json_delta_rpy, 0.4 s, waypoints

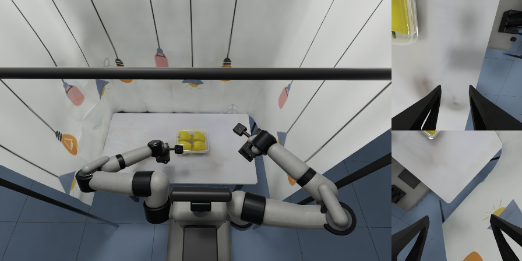R 272 -223 389, 32 -1 -95, 71 -66 25, 89. L 305 196 146, -4 -6 -100, -99 -14 5, 39. Camera -157 3 1252, 51 2 -86, 3 -100 -1

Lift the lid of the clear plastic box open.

{"right": {"position": {"x": -18.6, "y": 40.8, "z": -39.1}, "rotation": {"roll": -7.3, "pitch": -4.9, "yaw": 14.9}}, "left": {"position": {"x": 6.5, "y": 15.4, "z": -4.0}, "rotation": {"roll": -8.6, "pitch": 5.3, "yaw": 13.5}, "grip": 0.00}}
